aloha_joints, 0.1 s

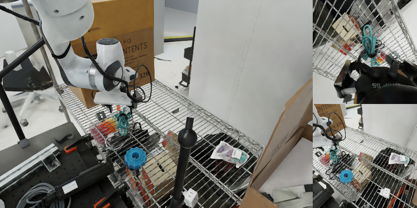R joints -8 35 24 -127 -30 164 -8, 523 204 63, 7 10 -99, -77 64 1, 88. Camera 253 -435 626, 47 64 -61, 81 -59 0
[-0.134, 0.606, 0.411, -2.224, -0.529, 2.865, -0.145, 1.00]

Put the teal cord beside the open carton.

[-0.077, 0.667, 0.347, -2.198, -0.557, 2.929, -0.117, 1.00]
